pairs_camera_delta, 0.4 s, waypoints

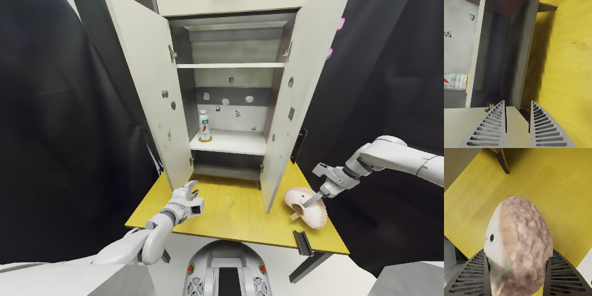R 469 279 657, -21 75 63, 84 -20 51, 106. L -132 195 627, 16 -12 98, 10 99 10, 41. Base. Camera 754, -1 -84 -54

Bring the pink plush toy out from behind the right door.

R: position x=+0 y=+0 z=+0 grip=-10 | L: position x=+0 y=+0 z=+0 rotation rx=+0.1 ry=+0.1 rz=+0.0 grip=+1 | base forward=-9 left=+16 turn_left=-2.3
